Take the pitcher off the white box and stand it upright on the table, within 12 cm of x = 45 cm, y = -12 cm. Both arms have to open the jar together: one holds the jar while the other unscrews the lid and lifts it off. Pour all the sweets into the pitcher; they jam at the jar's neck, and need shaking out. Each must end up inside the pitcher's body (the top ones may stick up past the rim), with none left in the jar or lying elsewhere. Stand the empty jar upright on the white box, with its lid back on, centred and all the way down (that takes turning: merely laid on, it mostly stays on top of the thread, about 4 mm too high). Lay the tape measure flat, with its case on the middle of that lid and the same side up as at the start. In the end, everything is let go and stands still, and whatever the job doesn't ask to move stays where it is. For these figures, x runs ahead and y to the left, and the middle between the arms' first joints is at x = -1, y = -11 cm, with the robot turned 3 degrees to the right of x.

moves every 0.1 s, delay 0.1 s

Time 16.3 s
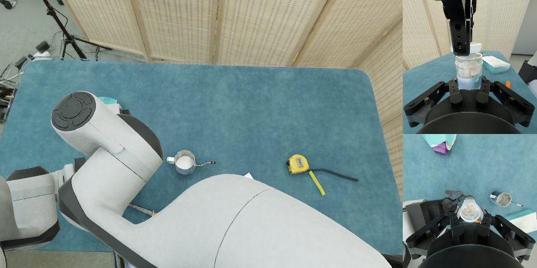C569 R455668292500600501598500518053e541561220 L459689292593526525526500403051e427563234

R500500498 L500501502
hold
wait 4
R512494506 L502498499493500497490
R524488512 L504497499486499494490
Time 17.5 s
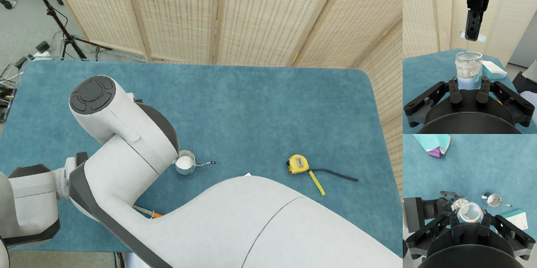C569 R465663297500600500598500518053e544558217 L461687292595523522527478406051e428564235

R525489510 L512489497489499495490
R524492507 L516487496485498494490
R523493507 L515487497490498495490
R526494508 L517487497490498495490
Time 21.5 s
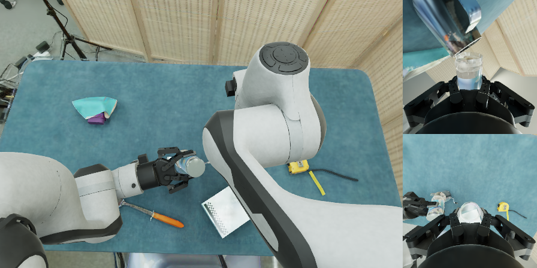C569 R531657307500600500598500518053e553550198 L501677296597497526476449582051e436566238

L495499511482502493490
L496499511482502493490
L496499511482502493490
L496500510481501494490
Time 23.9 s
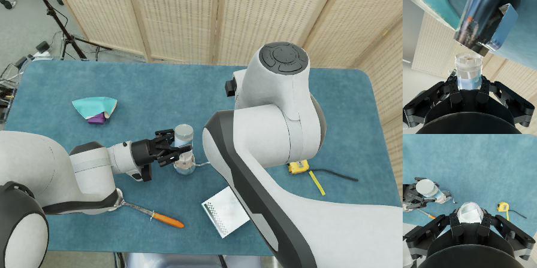C569 R531657307500600500598500518053e553550198 L496677312596491525481546587051e431574246

L502499488519498505490
L502500487518498505490
L502499487518498506490
L503499487519498506490
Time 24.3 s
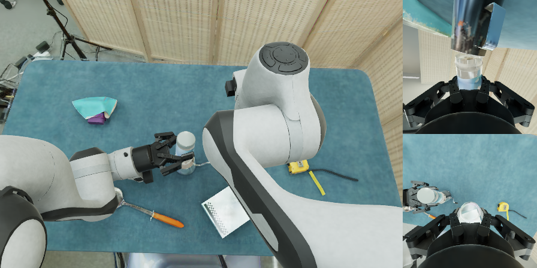C569 R531657307500600500598500518053e553550198 L497677307596491525477519595051e432572245

L503499488519499506490
L502499488519498505490
L502498488519498505490
L502498487517498505490
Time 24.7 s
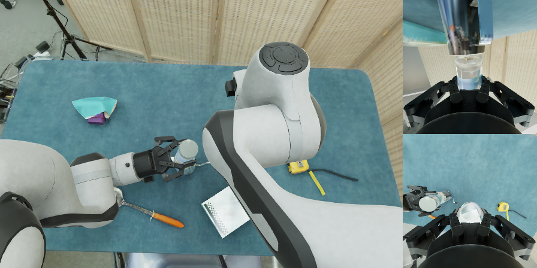C569 R531657307500600500598500518053e553550198 L498676303596491525474490596051e432571243

L503498490514499504490
L502498493512499503490
L501500493511499503490
L501500492511499503490
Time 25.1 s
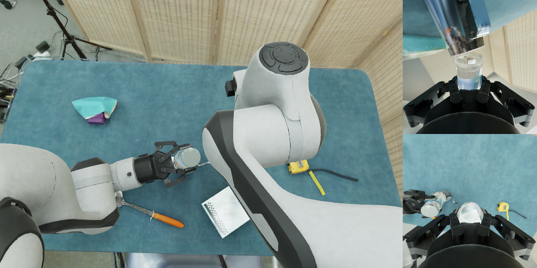C569 R531657307500600500598500518053e553550198 L499676299596491525473469591051e433569242

L502499491512499504490
L502498494508499502490
L500499497
hold
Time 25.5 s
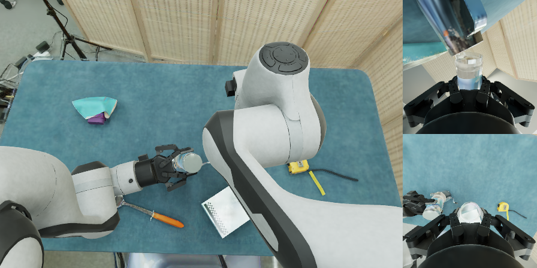C569 R531657307500600500598500518053e553550198 L500676297596491525474457586051e433569241

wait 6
L502501495507500504490
L504501491514499507490
L506502489516498508490
L505502491516498507490
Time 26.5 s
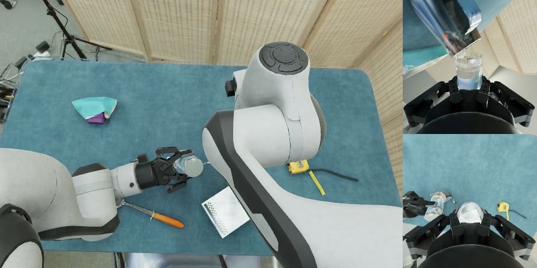C569 R531657307500600500598500518053e553550198 L501676295597493525476444579051e434568240

L505504492516499507490
L505504492516499507490
L505505492516499508490
L505505491516499508490
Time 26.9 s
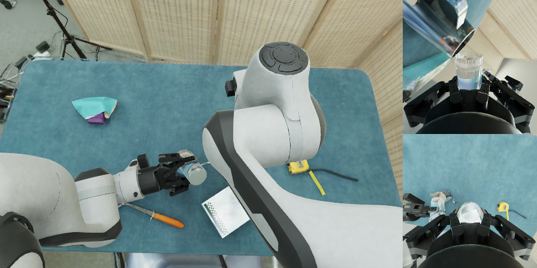C569 R531657307500600500598500518053e553550198 L503678291597496525481424562051e435567238

L504505493516499508490
L504505493516499507490
L503505495513499505490
L502503496510499503490
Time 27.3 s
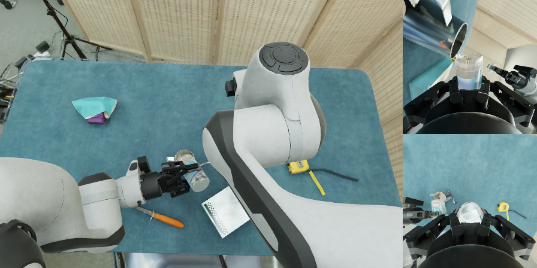C569 R531657307500600500598500518053e553550198 L504680288597500525489410542051e437566237

L500501500502500501490
L500499502495500499490
L498496506489500497490
L497494507485500495490
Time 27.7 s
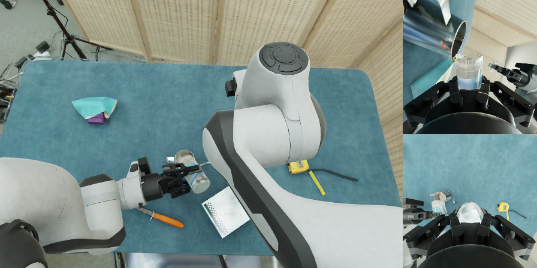C569 R531657307500600500598500518053e553550198 L504681288597500525489410543051e437566237

L496493509483500494490
L497494509483500494490
L497495509483501494490
L497495509483501494490
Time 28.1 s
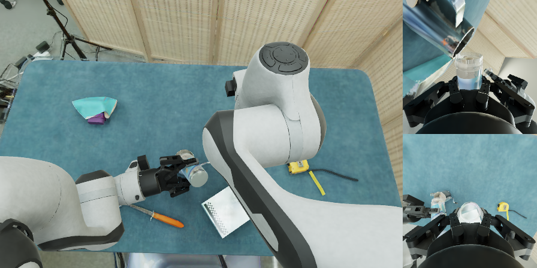C569 R531657307500600500598500518053e553550198 L503678291597498526482425563051e436566237

L496495510483501494490
L496497510483500494490
L496497510483501494490
L496498511483501494490
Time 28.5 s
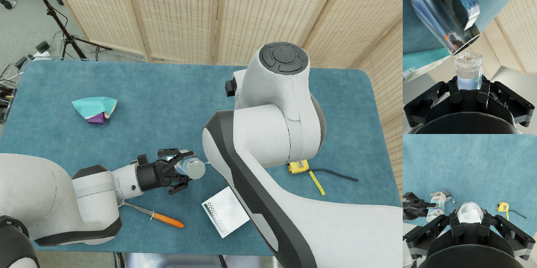C569 R531657307500600500598500518053e553550198 L501677294597497525477445580051e435566238

L496498512483501494490
L496499511483501494490
L497500510483501494490
L496500511483501494490
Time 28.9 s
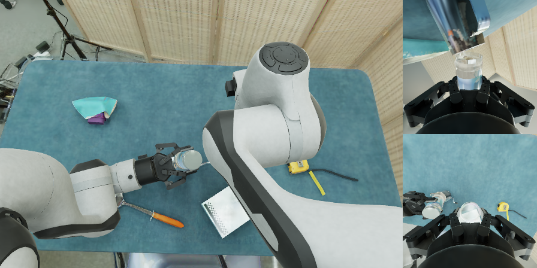C569 R531657307500600500598500518053e553550198 L500676299597495525474469592051e433567239

L496500512483501494490
L497500511483502494490
L497500511483501494490
L497500511483501494490
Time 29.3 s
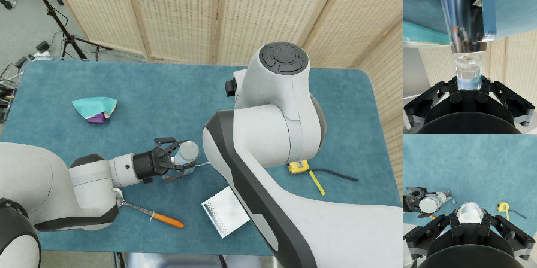C569 R531657307500600500598500518053e553550198 L498676303597494525474496597051e432569242

L497499510484501494490
L498499509487501495490
L498499508490501496490
L498499507490501496490
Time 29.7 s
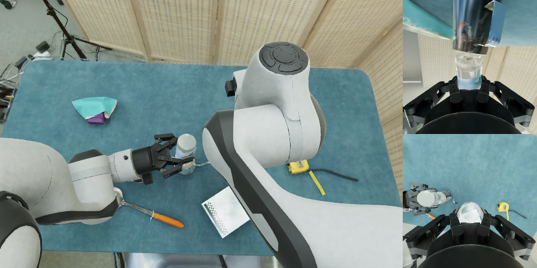C569 R531657307500600500598500518053e553550198 L497676307596492526476518595051e431571243

L498499508489501496490
L498500508488501496490
L499500505493501498490
hold
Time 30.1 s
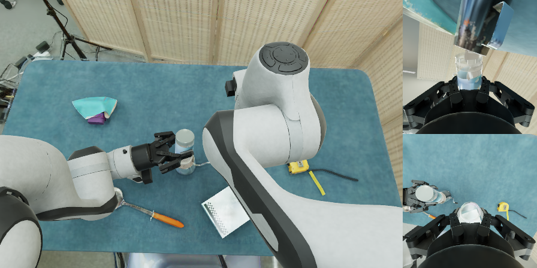C569 R531657307500600500598500518053e553550198 L496676309596491526479534592051e430572244

hold
hold
hold
hold
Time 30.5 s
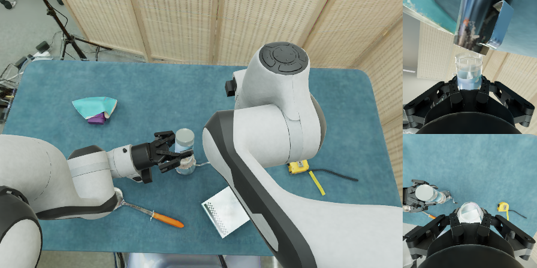C569 R531657307500600500598500518053e553550198 L496676309596491525479534592051e430572244

hold
hold
L502495495508499502490
L503491491516499504490
L504488487519498505490
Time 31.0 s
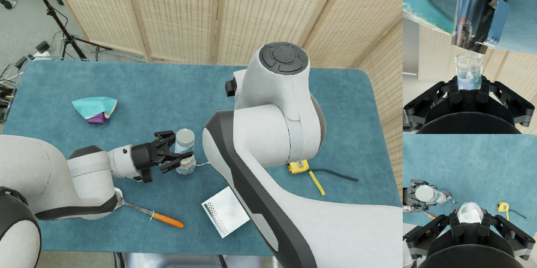C569 R531657307500600500598500518053e553550198 L497675309596491525478526594051e430571244

L503489488519498506490
L505493490519499506490
L507496491519500506490
L509499492518500506490
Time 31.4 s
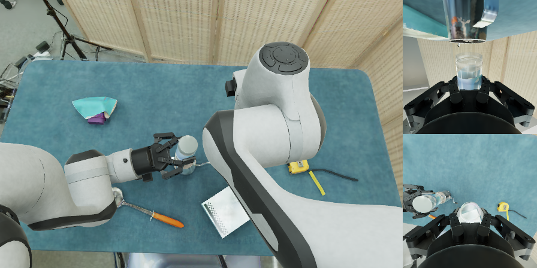C569 R531657307500600500598500518053e553550198 L498671304597492524476497597051e431567240

L509500492518500507490
L509499492518500507490
L508498493518500507490
L508499493519499507490
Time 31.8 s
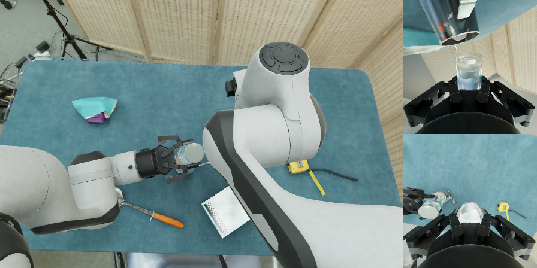C569 R531657307500600500598500518053e553550198 L502671301598494521478468592051e433566238

L508499493519499507490
L509499492518500506490
L509499492518500507490
L508499493518500507490
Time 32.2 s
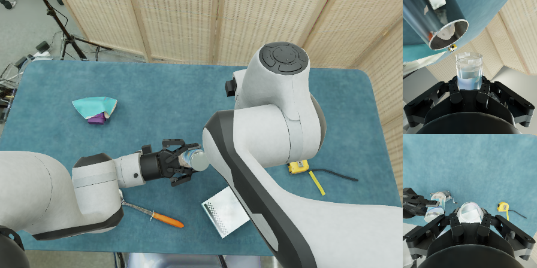C569 R531657307500600500598500518053e553550198 L505671298598497520483442580051e435564235

L509499493518500507490
L509500493519500506490
L509501492519500506490
L509501491518500506490
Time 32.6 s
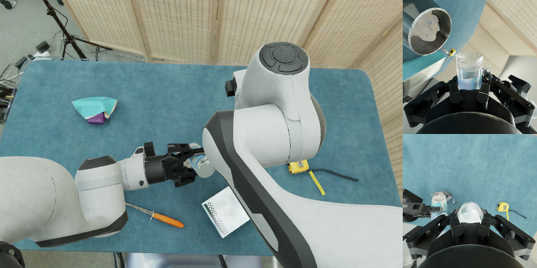C569 R531657307500600500598500518053e553550198 L509671295598501518489421560051e437562232

L509500492518500507490
L509501493518501506490
L509501492519501506490
L509502493519501506490
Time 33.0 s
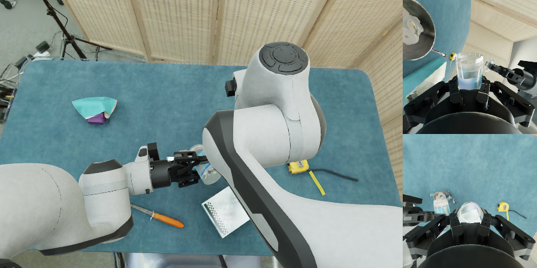C569 R531657307500600500598500518053e553550198 L512672291598504517498407536051e438561230

L509503492518501506490
L510502492518502506490
L509503492519501506490
R500500495 L509504491519501505490
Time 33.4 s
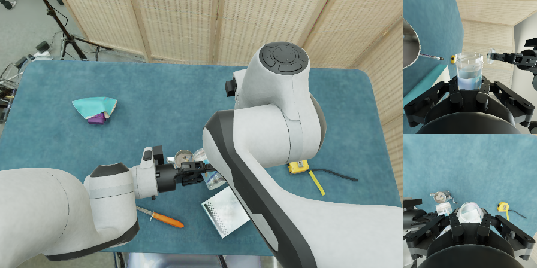C569 R531657307500600500598500518053e553550198 L516673288598507516506401509051e440560229

R501501490 L510504491518502505490
R501501482 L510505492518502506490
R501501479 L510505493519502506490
R501502478 L511504491519502505490
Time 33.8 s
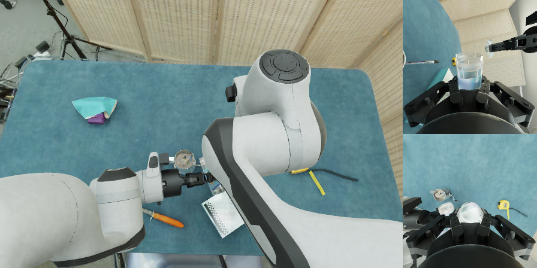C569 R532657303501600500598500518053e552549194 L520675285598510515513403480051e442559227

R501502479 L510505491518503505490
R501502479 L509506492518503506490
R502501479 L510506492518503506490
R502502478 L511506492519503505490
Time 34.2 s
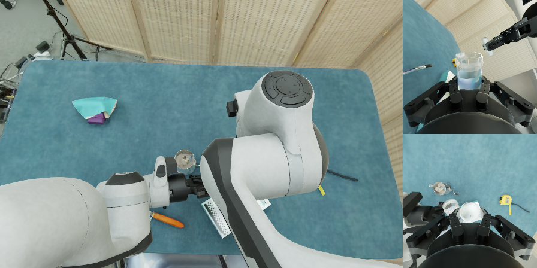C569 R532658294501600500598499518053e549549186 L524677281598514513518413454051e444559227

R501502478 L510506491519503505490
R501502479 L509507492518502505490
R501502479 L510508492518502506490
R502502479 L511508491519503506490
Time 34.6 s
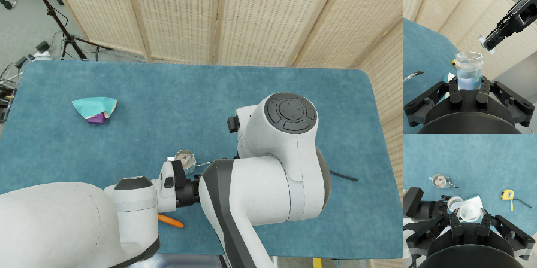C569 R532659286501600500598499518053e547549177 L527680277598517513521431431051e446559226

R501502478 L511507491518503506490
R501502479500499500490 L510507492518503505490
R501502479 L510507492519503505490
R502504480 L510507492519503505490
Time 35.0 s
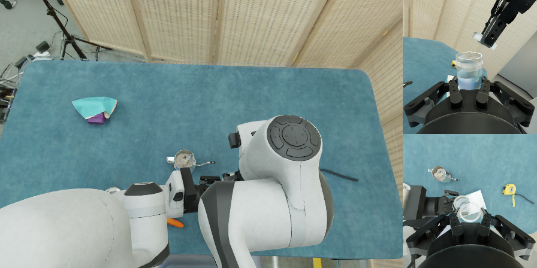C569 R533660277501600500598499519053e545549168 L532683273597521513521455413051e449559225

R501505482 L510508492518503506490
R501510485 L510509492518503506490
R500513489 L509509493518503505490
R501510494 L505506496511501503490
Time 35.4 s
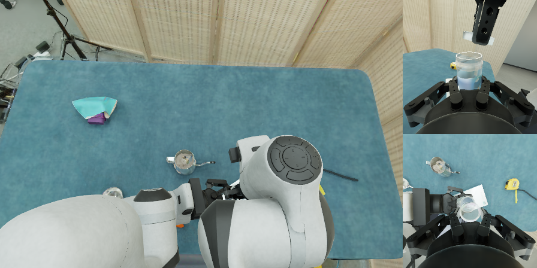C569 R533663271501600499598499519053e545550163 L536686270596524513518482403051e451560225

R500508497 L502507499506501502490
R499508498 L500507501505501501490
R499511497 L501508501505501501490
R499511498 L501507500504501501490
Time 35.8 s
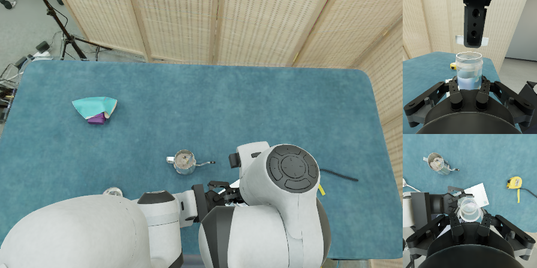C569 R533666269501600500598499519053e545550163 L536689269596525514516493402051e453561226

R499506500 L501503501
R499505499 L500503501502500501490
R499506499 L500505501503500501490
R499508498 L500506500504501501490
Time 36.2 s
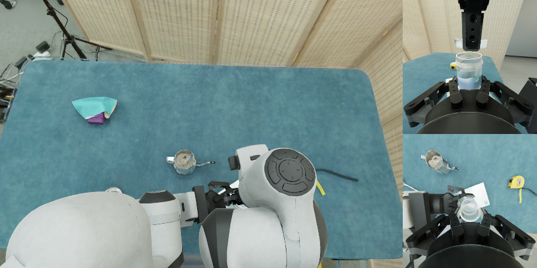C569 R533669269501600500598499519053e545550164 L537690269596526514515497401051e454562228

R499507499 L501505500
R499504499 L500502502
R499501500
hold
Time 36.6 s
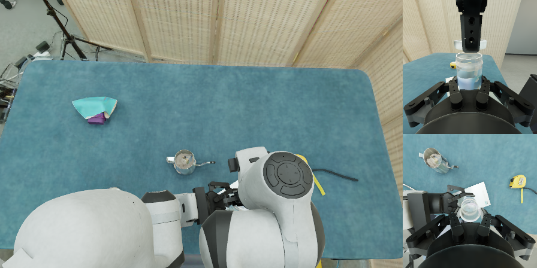C569 R533671268501600500598499519053e546550165 L537692269595526514514500401051e454563229

hold
hold
R500505501
R500508502
R500508502
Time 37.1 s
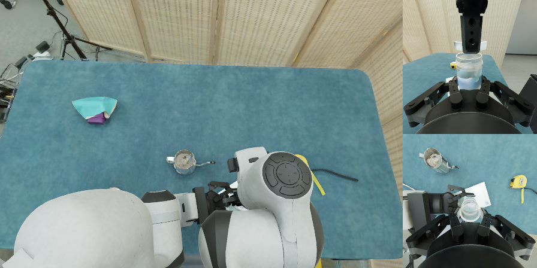C569 R533671268500600500598500519053e546550166 L537692269596526514514500401051e454563229

R501507501
R501506500
R501507500
R501506501
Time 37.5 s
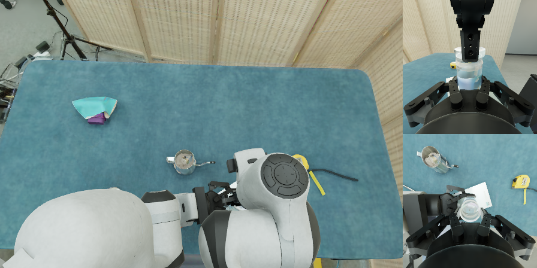C569 R533674269500600500598500519053e546549169 L537692269596526514514500401051e454563229

R502506500
R501504500
R501502500
hold
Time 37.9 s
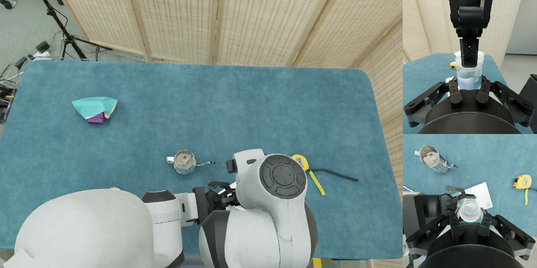C569 R533676269500600500598500519053e546549170 L537692269596526514514500401051e454563229

hold
R501500500500516500490
R501500500500532500490
R501501500500542500490
R501501499500548499490
